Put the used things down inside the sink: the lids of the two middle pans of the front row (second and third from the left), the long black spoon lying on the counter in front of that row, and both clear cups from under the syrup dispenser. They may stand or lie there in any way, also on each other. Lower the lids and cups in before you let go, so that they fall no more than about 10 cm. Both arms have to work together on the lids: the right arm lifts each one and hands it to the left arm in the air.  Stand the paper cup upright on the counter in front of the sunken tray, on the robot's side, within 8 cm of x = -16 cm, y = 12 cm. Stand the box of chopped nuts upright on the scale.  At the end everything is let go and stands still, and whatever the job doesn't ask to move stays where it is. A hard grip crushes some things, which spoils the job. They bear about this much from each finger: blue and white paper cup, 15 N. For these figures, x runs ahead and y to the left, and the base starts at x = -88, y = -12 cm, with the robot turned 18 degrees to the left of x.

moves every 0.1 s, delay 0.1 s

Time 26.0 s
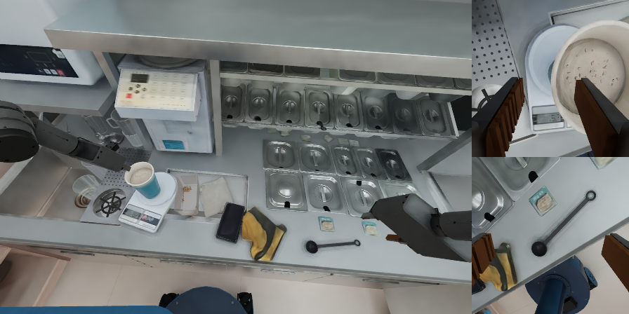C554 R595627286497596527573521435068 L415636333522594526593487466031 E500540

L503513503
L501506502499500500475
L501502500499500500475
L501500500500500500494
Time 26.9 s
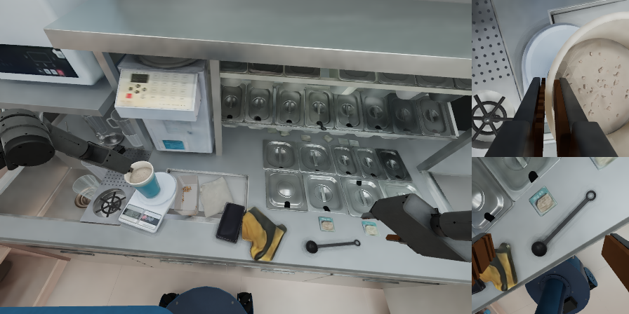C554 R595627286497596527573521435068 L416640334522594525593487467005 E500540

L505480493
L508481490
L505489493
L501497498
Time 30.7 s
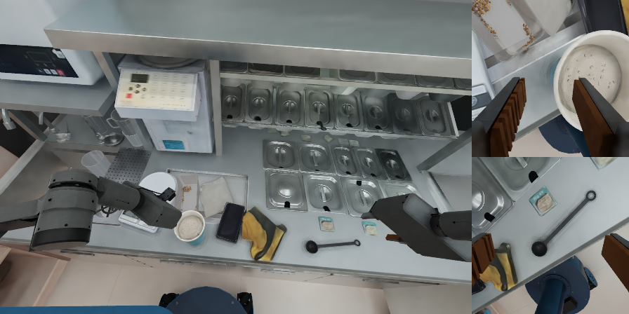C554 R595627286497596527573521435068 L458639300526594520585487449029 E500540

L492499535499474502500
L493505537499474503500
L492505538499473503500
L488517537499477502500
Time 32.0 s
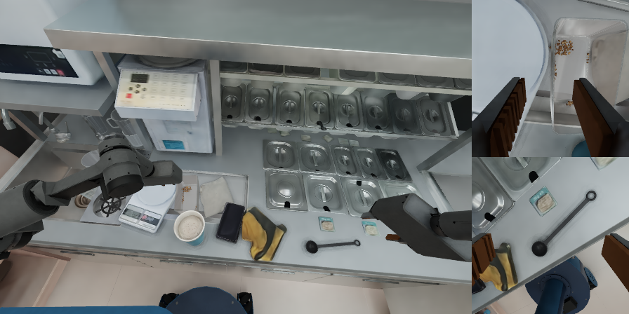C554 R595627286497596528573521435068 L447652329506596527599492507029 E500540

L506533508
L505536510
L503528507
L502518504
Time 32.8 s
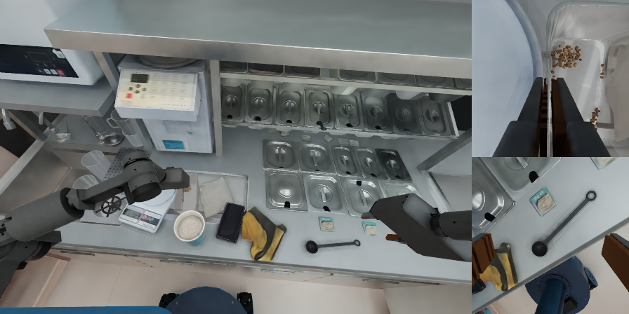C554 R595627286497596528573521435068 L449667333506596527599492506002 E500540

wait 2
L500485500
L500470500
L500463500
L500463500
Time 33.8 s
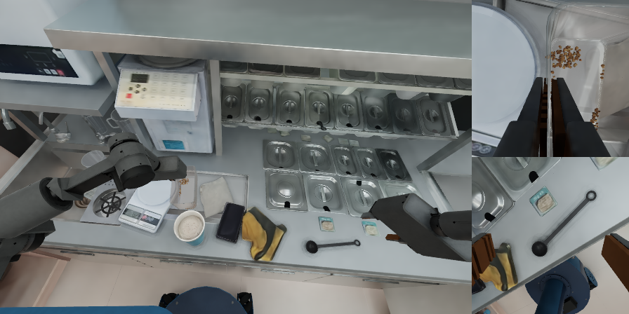C554 R595627286497596528573521435068 L449652333506596527599491507002 E500540

hold
R500509510499511502495 L491490501
R500517520499523504495 L482480503
R500521523499527505493 L464485508498500500499
R501521523498528505494 L451494511495500500499
R501520522498528505494 L445498513495499500499
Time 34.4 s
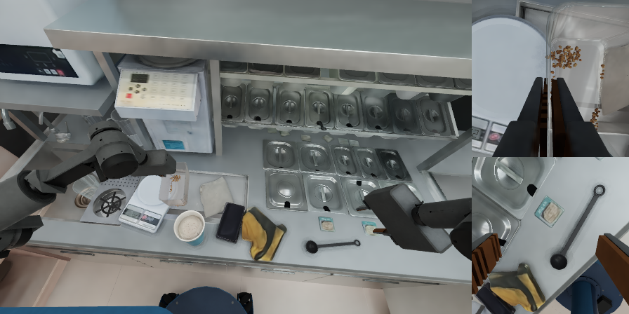C554 R595633294500596527545524414060 L439647335506597525600492505002 E500540

R500519522498528505495 L444499513495499500499
R500519521498529505494 L459508509496499500499
R499518520498529505495 L474517506
R499518519498528505494 L489516502
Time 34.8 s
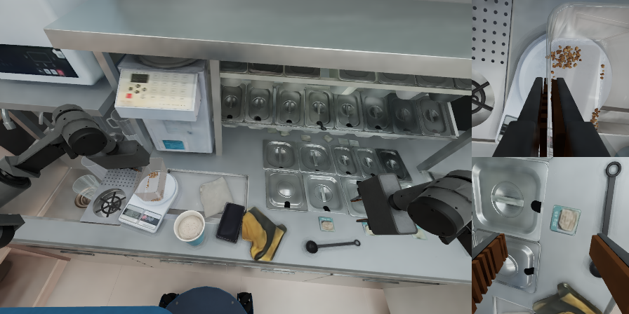C554 R595641303503597524501524403052 L419649339506598519600493507002 E500540

R500518519498528505500 L496511501
R500517519499528505495 L500506500499500500527
R499517518499528504500 L500502500499500500527
R499517518498528505494 L500500500500500500510
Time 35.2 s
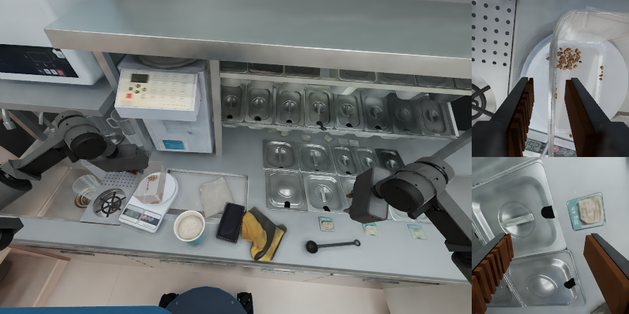C554 R595649311505598520457520412044 L417653340506598518599492507023 E500540

R499517519498528505495
R500517519498529505494
R500518520498529505495
R499519520498528505494
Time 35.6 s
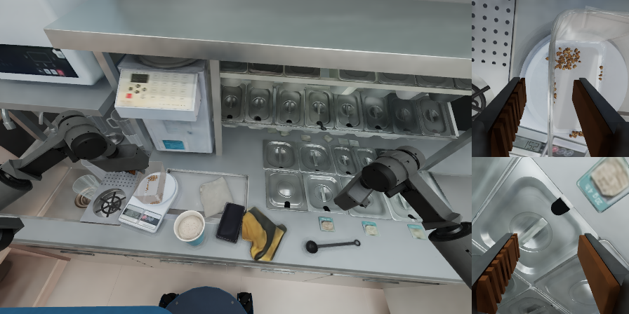C554 R595656319505599514422513439036 L417653340506598518599493507028 E500540

R498519521498528505495
R499519522499529505494
R499520523499528505495
R499521523498527505493
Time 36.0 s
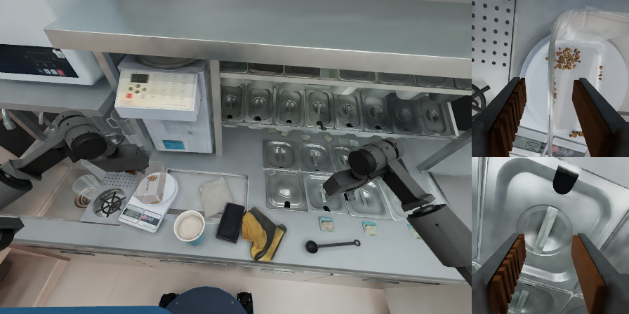C554 R595664329503599511402505479028 L417653340506598518599493507028 E500540

R498521523498526505494
R498513513499514503500
R498504503
hold
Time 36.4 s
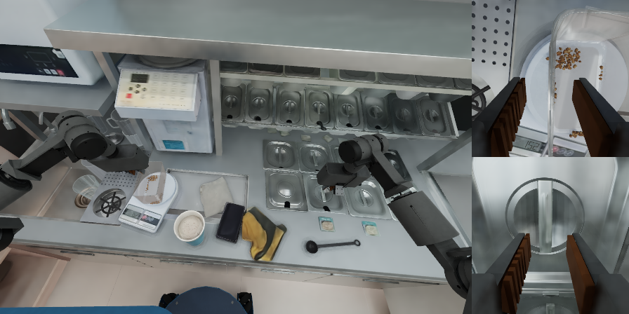C554 R595671336501600508400500507022 L417653339506598518599493507028 E500540

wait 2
R502510501 L499484497
R504520501 L498468494
R502525501 L503452491499502494509
R501525502 L508442487498504489509
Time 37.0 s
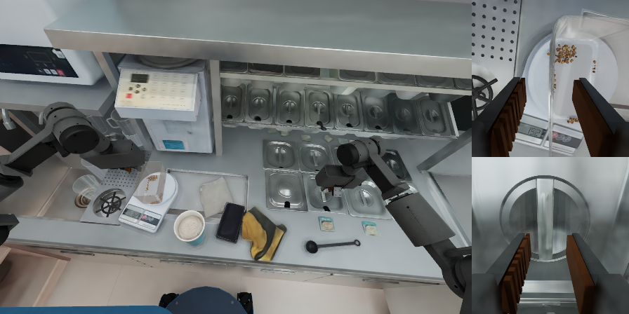C554 R595675336500600508400500507022 L417644338508598518599491506031 E500540

R501519501 L509449488499503488510
R500512501 L510459490499503488508
R500505501500501500478 L505478495499502493500
R500502500500501500478 L501494499
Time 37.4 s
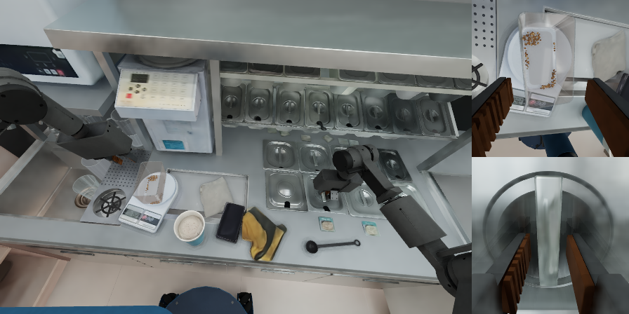C554 R596682337500600508400500507017 L421625333524596515597475502044 E500540

R500500500500500500488
R500500500500500500487
R500500500500500500487
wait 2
R499491500
R499481500
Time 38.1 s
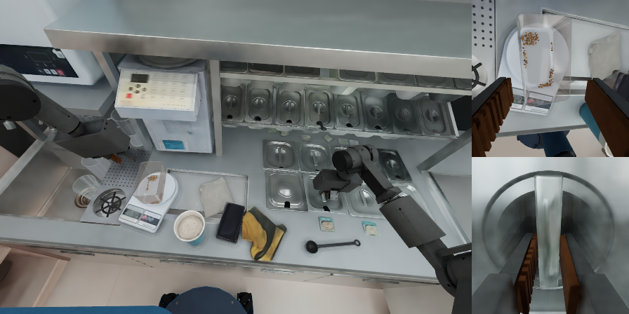C554 R596682336500600508400500508013 L421624333525596515597474502044 E500540

R495471498
R491464495
R491468495
R492475496
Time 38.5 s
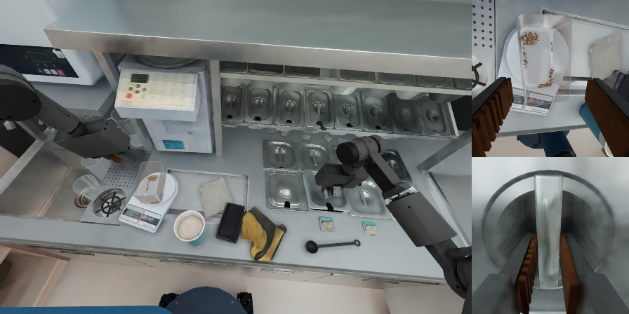C554 R593670335500600508400500507013 L421624333525596515597474502044 E500540

R496487498
R499496500
hold
hold
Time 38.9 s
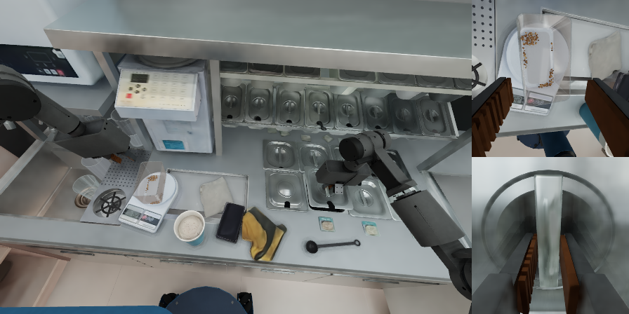C554 R592665334500600508400500507013 L421624333525596515597474502044 E500540

R485493495500500501490
R471487490500500503490
R457480485501499505490
R449476482501499506490
R446475481500499507490
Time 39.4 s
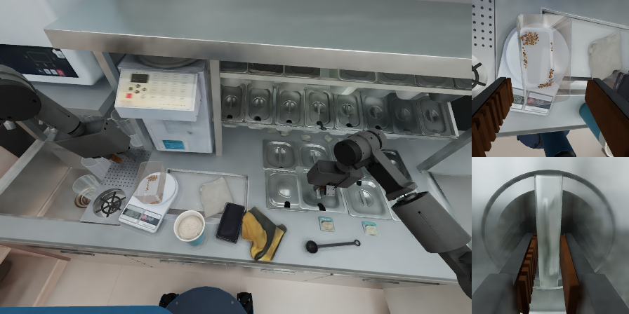C554 R577659329495600508400494508013 L421624333525596515597474502044 E500540

R446475481500499507490
R445475480500499507490
R445475481500499506490
R445475481500499506490
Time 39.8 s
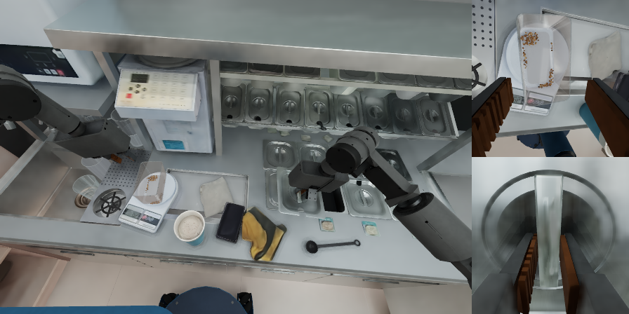C554 R555649321485599508402484508013 L421624333525596515597474502044 E500540

R445475481501499507490
R444476482501499507490
R442477484500499507490
R440479487500499507490
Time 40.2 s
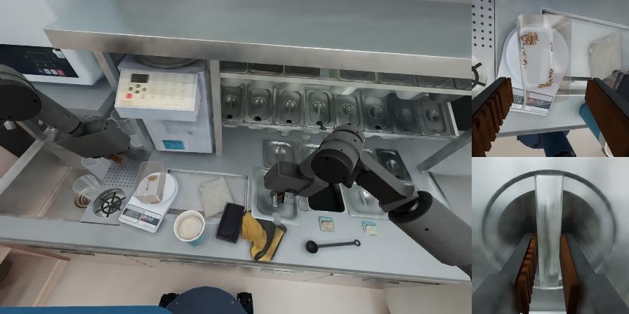C554 R531639313475596508404474507013 L421624333525596515597474502044 E500540

R440481489501499508490
R439483492501500509490 L505490490498502494500
R438485495500500509490 L511480481496504489500
R437488499500499509490 L517468471494506483500
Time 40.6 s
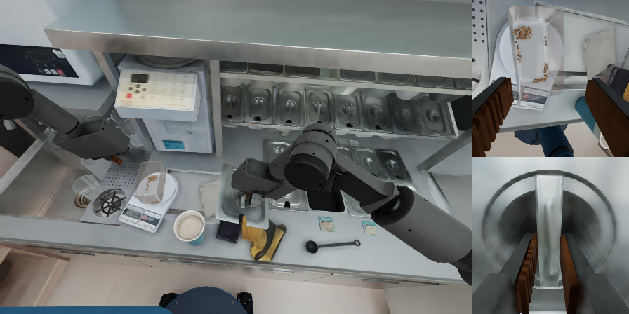C554 R506631309463592509408462507013 L423621330531594512595469500044 E500540

R436490501500499509490 L522461464493508479500
R436493504500499510490 L530465466493507481500
R437495505500499510490 L540472470494506485500
R448496505500499508490 L540485482497503492500
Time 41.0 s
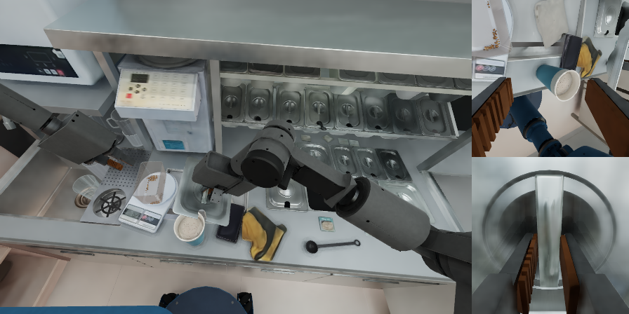C554 R479626310450586509414449506013 L434607317556583499583444495044 E500540

R458497504500500506490 L535496492499501497500
R478499502500500503490 L520500497
R494500499 L506500499
hold
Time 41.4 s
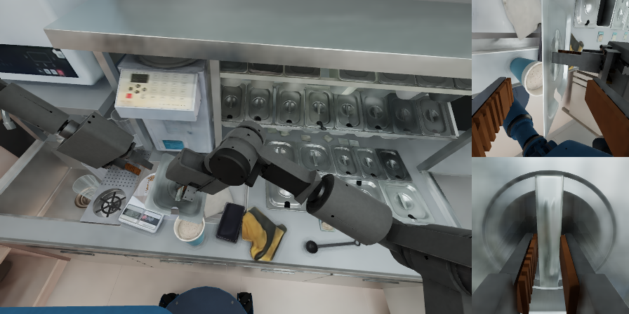C554 R464626311444582508418443506013 L446605313560580496580440494044 E500540

hold
hold
L505509500
L510518499
L515524499
